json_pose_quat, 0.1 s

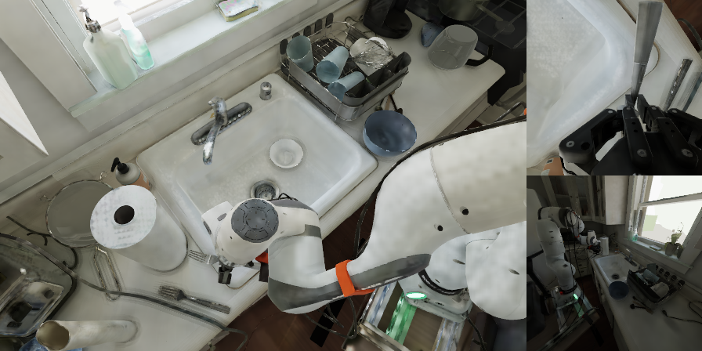R 490 306 92, 23 12 -97, -44 90 1, 10. Camera 335 373 835, 24 -39 -89, -84 -55 1
{"arm": {"position": [0.490, 0.306, 0.092], "rotation": [0.125, -0.223, 0.966, 0.034], "gripper": 0.010}}

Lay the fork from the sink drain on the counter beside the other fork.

{"arm": {"position": [0.502, 0.349, 0.075], "rotation": [0.129, -0.216, 0.967, 0.028], "gripper": 0.000}}
